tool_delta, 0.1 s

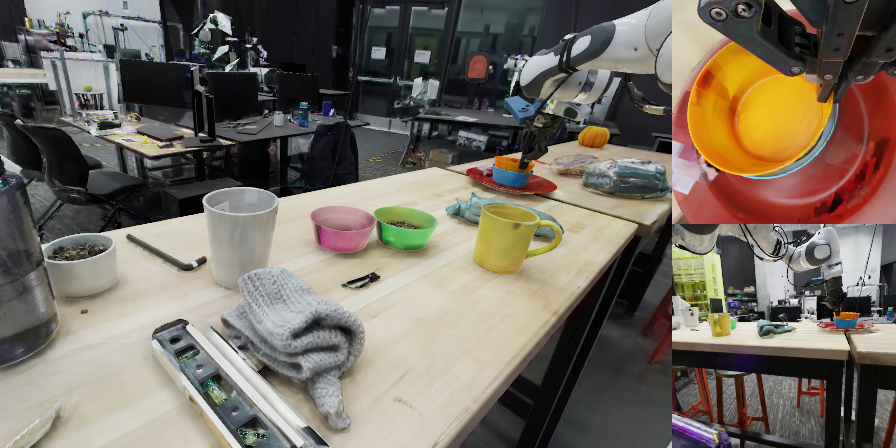R 564 210 1036, -1 96 28, -5 28 -96, 5. Camera 295, 3 39 92, 100 -8 0

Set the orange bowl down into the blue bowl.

R500502498500500500495
